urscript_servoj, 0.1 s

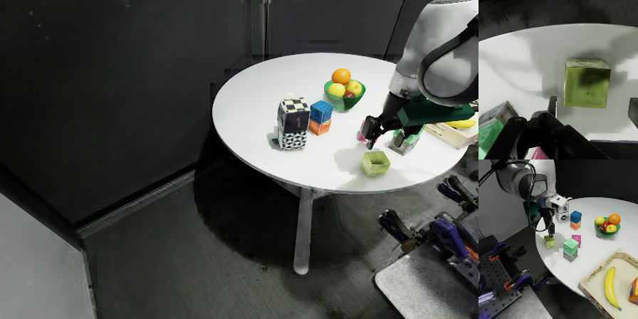R joints -5 16 6 -149 -6 165 29, 431 13 98, 0 1 -100, 39 92 1, 75. Camera 156 550 564, 66 -25 -71, -43 -90 -8
servoj([-0.0911, 0.2758, 0.0976, -2.6060, -0.0967, 2.8853, 0.5118])
rq_move(39)

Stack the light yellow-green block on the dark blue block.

servoj([-0.0649, 0.2956, 0.0774, -2.6057, -0.1122, 2.9027, 0.5496])
rq_move(36)
